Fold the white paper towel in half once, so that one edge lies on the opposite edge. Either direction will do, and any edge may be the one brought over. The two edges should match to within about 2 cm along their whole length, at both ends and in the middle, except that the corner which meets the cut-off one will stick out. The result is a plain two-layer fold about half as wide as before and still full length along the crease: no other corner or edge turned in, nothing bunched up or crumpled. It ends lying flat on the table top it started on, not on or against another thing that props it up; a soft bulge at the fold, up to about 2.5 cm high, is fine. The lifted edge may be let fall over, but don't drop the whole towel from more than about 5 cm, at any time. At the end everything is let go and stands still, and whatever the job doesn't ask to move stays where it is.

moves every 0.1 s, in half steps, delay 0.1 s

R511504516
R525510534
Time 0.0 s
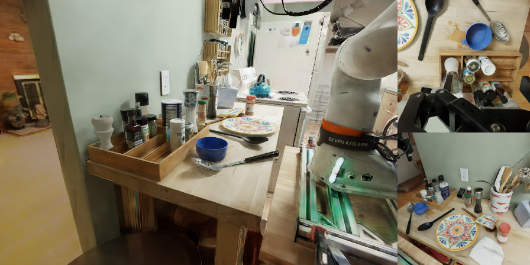C520 R522476415491599492462490408088e634420365

R550520565502502498494
R570530594502502498494
R591538616504504497490
R602544628504504499495
R605546633504504499491
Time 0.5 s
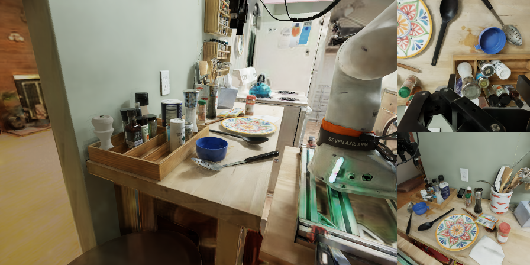C520 R532480429493599492459490409079e634420365

R607548631504502499495
R605552631506502499491
R601554632505502497495
R599558635505502497491
R599558635503502495495
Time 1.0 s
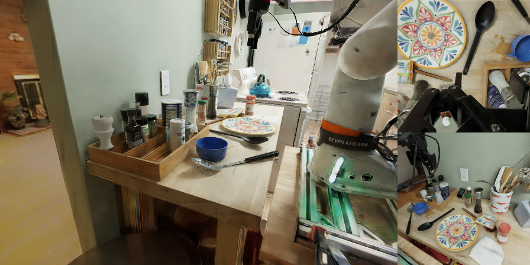C520 R552489454493600494455491411067e633420366

R600560637503502495491
R598560639503502495495
R599558643505502493491
R599560645505502493495
R599564645504502491491
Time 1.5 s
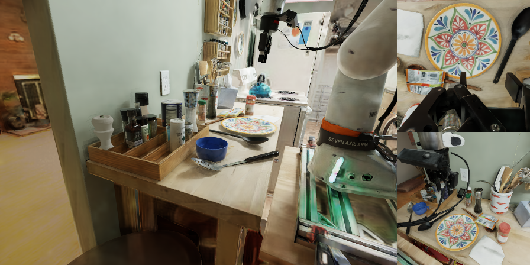C520 R571501477492600495452492413054e627416374

R599566645504502491495
R597572643502502491490
R591576643501504494494
R587584641500504492490
R585590642502504491495
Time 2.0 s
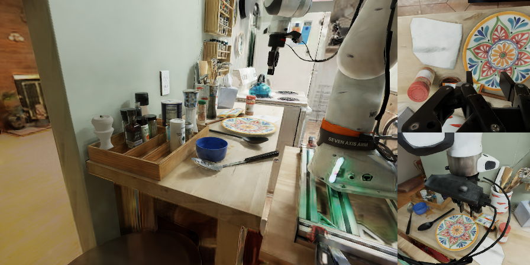C520 R589515500493600497449494414041e612414390

R584602638504502489500
R583612636503502487500
R581628626501502487500
R578640619501502487500
R561640598500500490500
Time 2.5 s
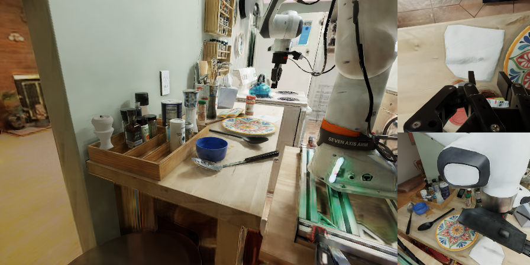C520 R604534521495600499445497417036e588421413

R545634579500500492500
R526610558
R513588544
R505558534
R501536526505500503500
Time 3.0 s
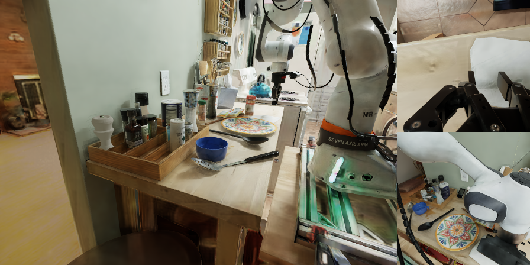C520 R611558530501600497444499417036e578435431

R499516523505500503500
R498504519505498503500
R495498517505498505500
R495496515505498505500
R497498515503498505500
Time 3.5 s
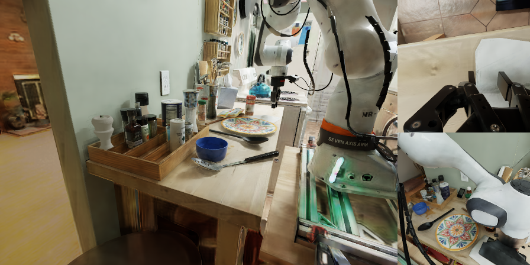C520 R612561531502600498444499417036e578438434

R497498513
R498498511
R499498506
hold
hold
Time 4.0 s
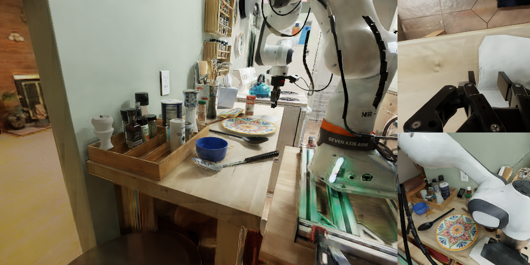C520 R612561533500600499444499417036e579438435

hold
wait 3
R498516498
R496532501
R496542501
R502538502
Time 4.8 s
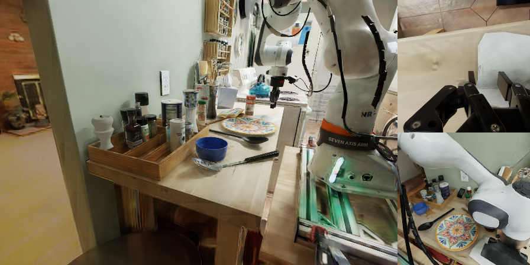C520 R610563533499600499444499417036e579439435

R505536503502498498500
R505530505
R505526505
R505524503
R505524503
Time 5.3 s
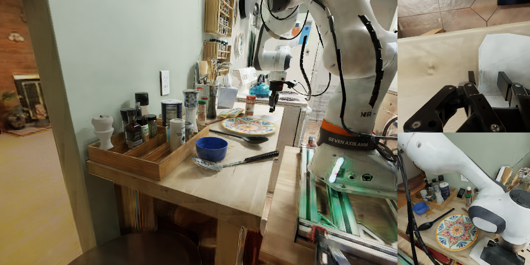C520 R610568533499600499445499417036e578441437

R505524503
R505524505
R505518505
R505512505
R505508505
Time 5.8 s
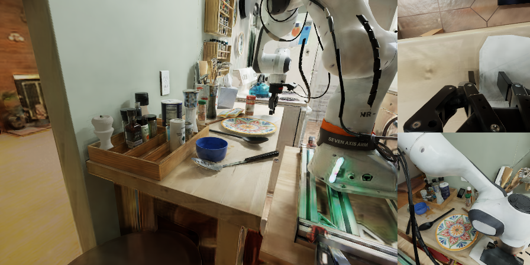C520 R610571533499600499445499417036e578442438

R505506505
R503506505
R503504504
hold
hold
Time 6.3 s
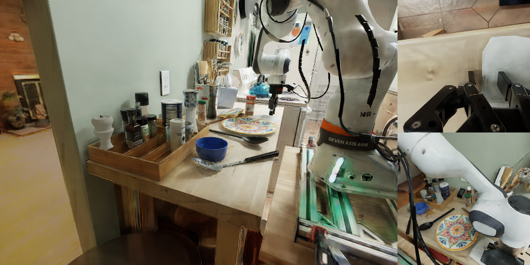C520 R611572533500600500445500416036e578443439

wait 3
R500502498
R500508498
R500512498
R500514498
R502514500
R500512500
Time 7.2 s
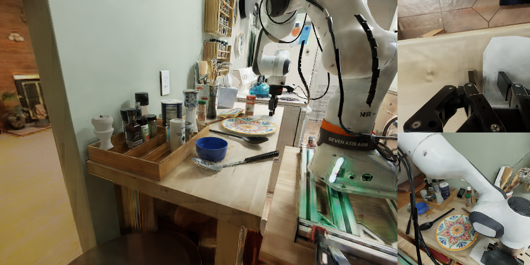C520 R611574533499600500445500416036e578444440

R500512500500500498464
R500512500500500498464
R500510500500500498467
R502512498500500498477
R501514494498500500486
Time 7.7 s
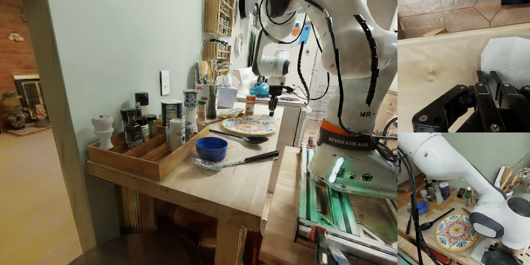C520 R611574534500600501445500416011e578444440

R499512494498500500492
R499510494498500500492
R499510494498500500492
R499510494
R499510494
R499510494
R499510494
R499510494
R499510494
R499510494
R499510494
R500500500500500500492
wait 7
R507480496509500494492
R513460493516500487492
R514436487528500480492
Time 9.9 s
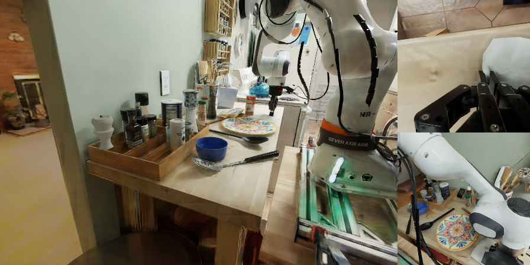C520 R612574536501600503445503417009e577444439

R511412475534500475492
R498400462539502473492
R486398452540502475492
R475416440540504475492
R469434431540504475492
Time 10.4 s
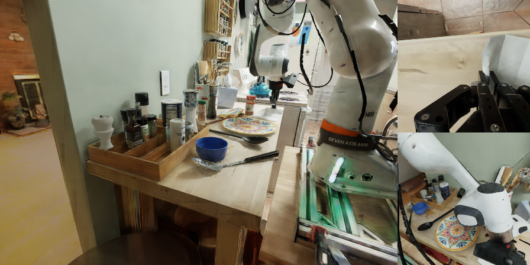C520 R614561538519594528449534421009e571438430

R466456423540506475492
R463474422542506475492
R464488424542508475492
R469498429543508473492
R475506438543510471492
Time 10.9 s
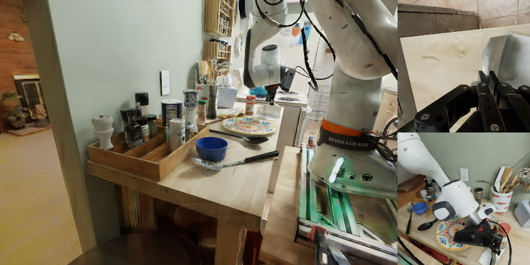C520 R606555527534579551455561435009e558437417

R478512445543510469492
R478520452534508475492
R479522459527508480492
R489512476518506488492
R490506482513504493492
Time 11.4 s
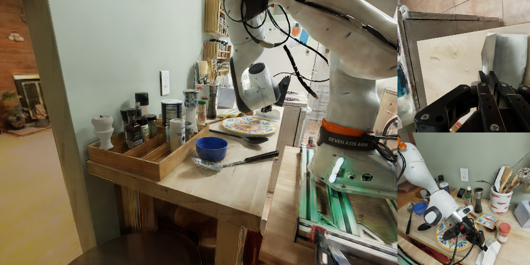C520 R600562516547562562464578449009e537453409

R489502486510504498492
R485500485507504503492
R483498487505504505492
R481498488505502505492
R483500487503502505492
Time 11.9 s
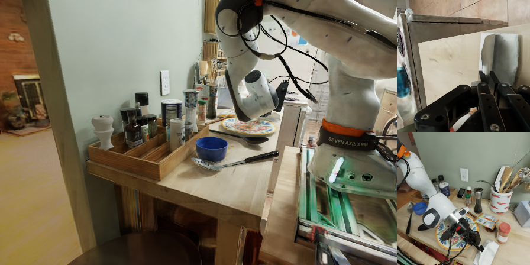C520 R599565513550559564466581452009e531461404

R485500487e488508470
R485498485e485510468
R486498482
R490496484
R494492489
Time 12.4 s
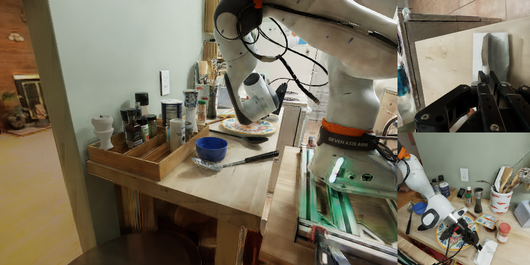C520 R597567511549559564465581453009e529463402

R496490493
R499488494
R497488496
R497486496
R497488496
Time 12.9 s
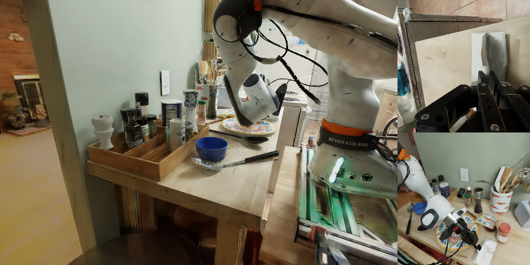C520 R596568511549558565465581454009e529464401

R497490495
R497496495
R497498495
R495500497
hold
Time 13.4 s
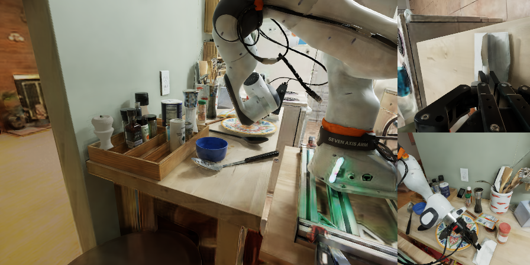C520 R596566510550558564464581454009e528464399

hold
hold
hold
hold
hold
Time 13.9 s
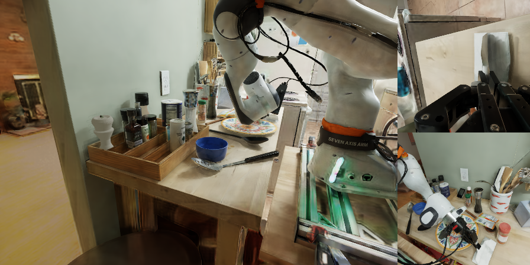C520 R596566510549559564463581454009e529463399

hold
hold
R502500502500500498518
R502500502500500498518
R502500502500500498518
R501498504502500498509
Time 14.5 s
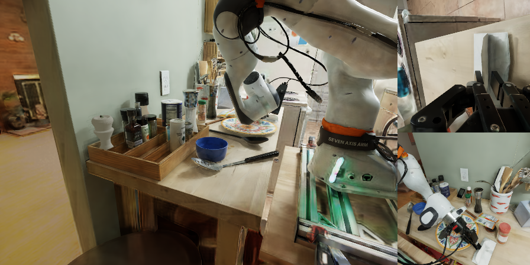C520 R596566510549559564463581454023e529463399

R501498504
hold
hold
hold
hold
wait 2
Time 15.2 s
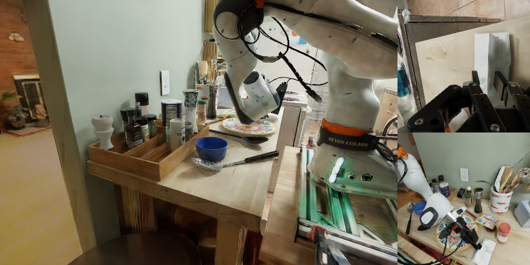C520 R596566510549559564464581454027e529463398

R492492491498500502500
R483484479495500505500
R475462468482500514500
R471444457470500525500
R475416456460500535517
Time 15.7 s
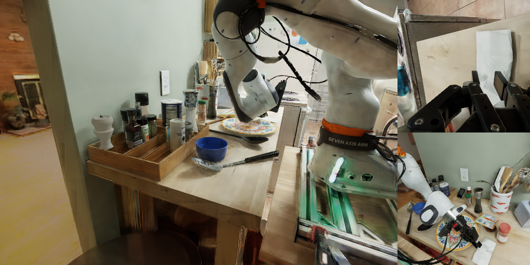C520 R594563510550560563464580452027e529460394

R479398457452500543517
R489388468447498548528
R499390476445496548518
R500436480461496537511
R496476489477496525500
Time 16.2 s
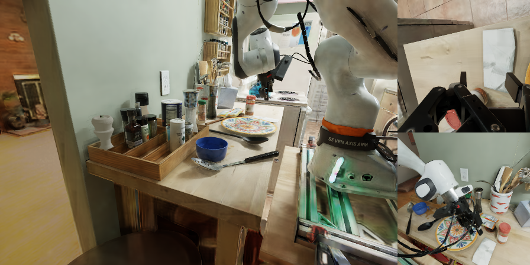C520 R593539507537582544449557436057e543437381

R493506493488496513500
R491512496493496504500
R491508498
R494504501
R496502503
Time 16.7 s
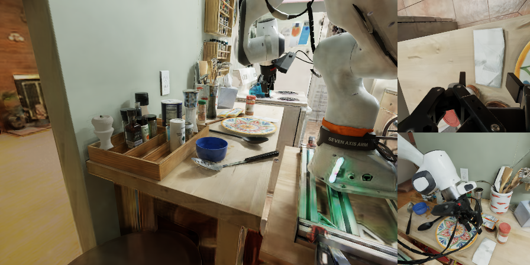C520 R593538506530588538446548431058e550430381

R498502502
R499502504
R499500504
R501498506
R503498505
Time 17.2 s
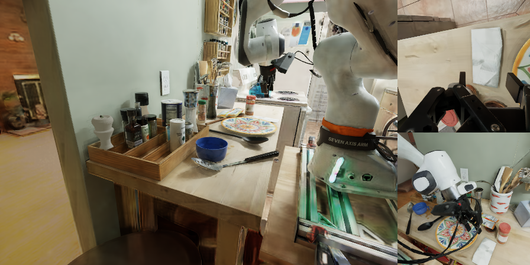C520 R592538505529588537446547430058e551430382

R505496505
R503498505
hold
hold
hold
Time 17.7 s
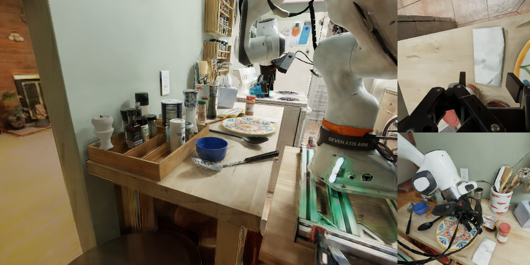C520 R593538506529588537446547430058e551429382

hold
hold
hold
hold
hold
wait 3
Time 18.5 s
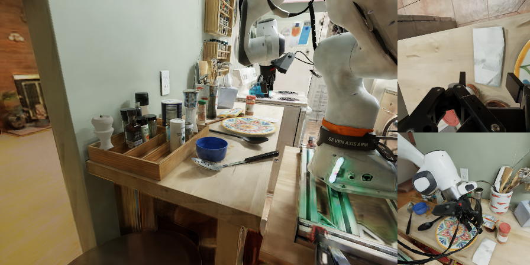C520 R592538506529588537446547430058e551429382

hold
hold
hold
hold
hold
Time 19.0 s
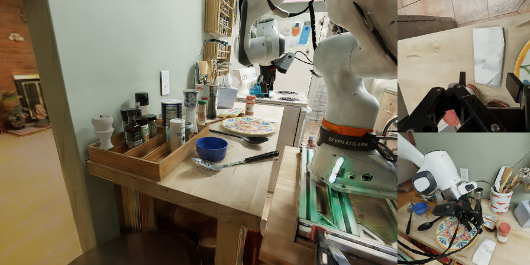C520 R592538506529588537446547430058e551429382

done
